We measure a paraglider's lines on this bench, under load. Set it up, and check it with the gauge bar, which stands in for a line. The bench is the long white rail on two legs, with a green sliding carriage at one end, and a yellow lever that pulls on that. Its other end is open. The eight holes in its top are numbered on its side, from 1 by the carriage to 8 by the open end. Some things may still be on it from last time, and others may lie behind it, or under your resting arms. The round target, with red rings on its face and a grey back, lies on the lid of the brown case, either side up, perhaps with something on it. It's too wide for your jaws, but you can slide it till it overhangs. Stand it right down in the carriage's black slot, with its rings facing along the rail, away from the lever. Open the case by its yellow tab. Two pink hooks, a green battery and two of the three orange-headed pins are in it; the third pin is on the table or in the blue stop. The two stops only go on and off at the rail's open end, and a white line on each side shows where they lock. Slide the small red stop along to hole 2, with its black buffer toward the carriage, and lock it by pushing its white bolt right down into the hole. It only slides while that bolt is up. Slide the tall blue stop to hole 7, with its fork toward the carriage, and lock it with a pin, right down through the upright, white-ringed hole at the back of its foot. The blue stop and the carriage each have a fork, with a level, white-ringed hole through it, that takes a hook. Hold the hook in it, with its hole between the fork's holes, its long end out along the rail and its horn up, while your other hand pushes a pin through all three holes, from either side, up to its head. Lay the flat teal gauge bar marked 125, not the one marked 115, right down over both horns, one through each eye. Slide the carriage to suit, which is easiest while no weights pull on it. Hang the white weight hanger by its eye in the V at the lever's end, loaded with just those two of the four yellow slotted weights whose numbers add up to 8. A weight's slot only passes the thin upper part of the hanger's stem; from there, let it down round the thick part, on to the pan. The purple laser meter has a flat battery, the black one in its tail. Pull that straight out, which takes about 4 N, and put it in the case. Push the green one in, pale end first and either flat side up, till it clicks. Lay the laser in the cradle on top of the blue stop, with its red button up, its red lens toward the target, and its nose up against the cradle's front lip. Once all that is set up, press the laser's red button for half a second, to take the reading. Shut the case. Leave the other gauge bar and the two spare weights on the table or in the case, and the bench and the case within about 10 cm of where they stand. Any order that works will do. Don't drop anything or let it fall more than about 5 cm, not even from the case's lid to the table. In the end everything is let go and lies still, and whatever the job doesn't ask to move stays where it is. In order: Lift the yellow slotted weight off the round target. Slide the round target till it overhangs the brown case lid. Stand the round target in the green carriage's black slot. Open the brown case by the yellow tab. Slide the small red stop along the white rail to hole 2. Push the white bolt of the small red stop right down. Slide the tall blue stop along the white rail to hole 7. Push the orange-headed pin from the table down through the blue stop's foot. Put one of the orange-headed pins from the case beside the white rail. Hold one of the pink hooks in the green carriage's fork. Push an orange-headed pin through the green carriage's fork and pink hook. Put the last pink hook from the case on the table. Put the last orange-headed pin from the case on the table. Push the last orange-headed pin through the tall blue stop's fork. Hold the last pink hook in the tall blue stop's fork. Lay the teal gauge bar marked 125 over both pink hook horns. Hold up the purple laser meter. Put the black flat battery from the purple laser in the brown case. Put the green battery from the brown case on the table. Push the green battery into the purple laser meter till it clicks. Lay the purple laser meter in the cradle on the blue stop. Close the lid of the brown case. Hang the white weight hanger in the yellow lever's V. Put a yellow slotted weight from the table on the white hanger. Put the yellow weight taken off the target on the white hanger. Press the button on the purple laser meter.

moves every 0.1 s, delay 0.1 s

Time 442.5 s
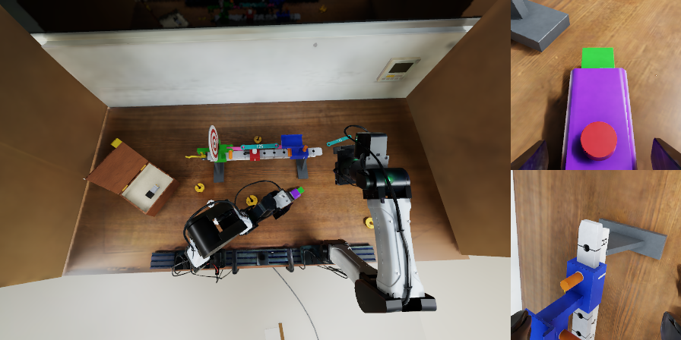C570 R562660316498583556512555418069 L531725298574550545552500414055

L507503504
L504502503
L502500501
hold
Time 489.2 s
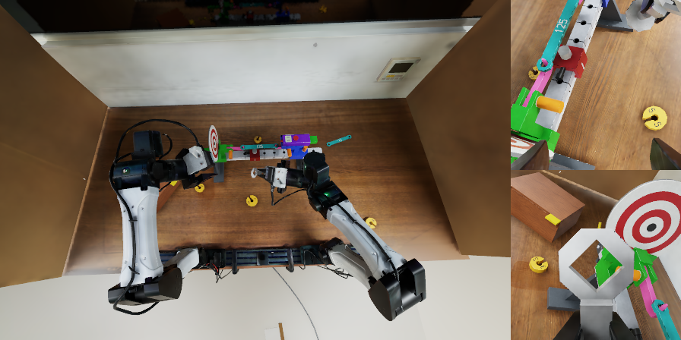C570 R497664307407526527513455588014 L465651307572563529523518404054

R501489498 L543480483528539492500
R501492500 L545485484526534491500
R500493501 L547489486524530491500
R500494502 L539497489514520492500
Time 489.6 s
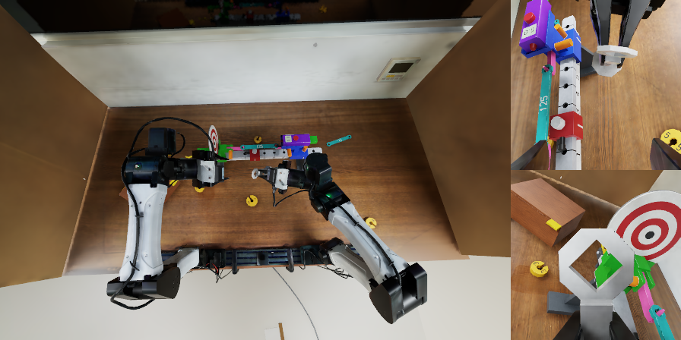C570 R498662306407525526513454588014 L478647305583552518491545411054

R500495502 L530505488504511494500
R500496501 L517504489499505496500
L510502487496503497500
L506501489496502497500
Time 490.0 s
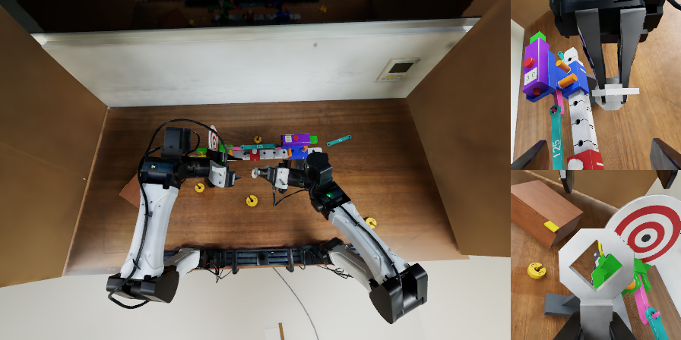C570 R498661306407524526513454588014 L484648305586549515485551415054

L506501489497502497500
L506501489497502497500
L506501489497503497500
L505499492498502498500
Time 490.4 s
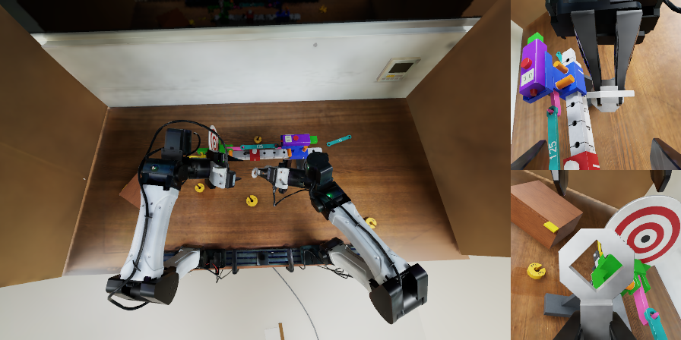C570 R498661306407524526513454588014 L485648304586549514485550415054

L503500495498502498500
L502500497
L501500498
hold
